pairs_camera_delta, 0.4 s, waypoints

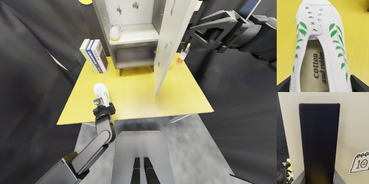R 156 -182 222, -97 -21 13, 25 -83 50, 28. L -224 85 518, -36 -42 83, 91 -37 21, 65. Base. Camera 601, -1 -51 -86

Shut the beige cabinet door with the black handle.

R: position x=+4 y=+2 z=-1 rotation rx=+0.0 ry=+0.2 rz=+0.1 grip=-28 | L: position x=+0 y=+0 z=+1 rotation rx=-0.3 ry=+0.1 rz=-0.1 grip=-41
